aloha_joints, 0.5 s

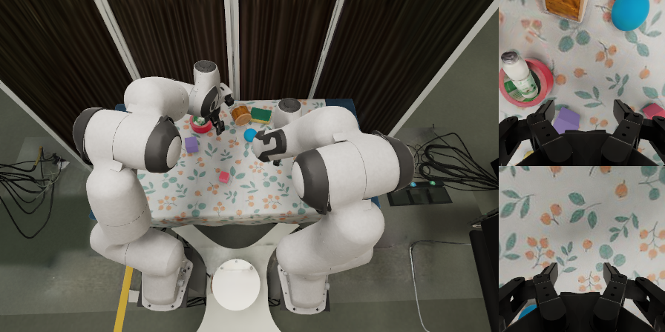R joints 8 0 4 -152 0 152 74, 417 -163 107, 1 0 -100, -96 28 -1, 61. L joints -17 16 2 -124 1 138 -11, 541 113 131, -1 3 -100, -77 -64 -1, 77. Camera -164 -49 1144, 46 1 -89, 2 -100 1
[-0.295, 0.271, 0.043, -2.166, 0.021, 2.415, -0.185, 0.90, 0.143, 0.002, 0.062, -2.649, -0.007, 2.653, 1.284, 0.72]

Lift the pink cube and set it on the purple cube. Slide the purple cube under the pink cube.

[-0.288, 0.223, 0.084, -2.251, -0.032, 2.473, -0.398, 0.90, 0.243, 0.036, 0.160, -2.633, -0.023, 2.670, 1.493, 0.72]
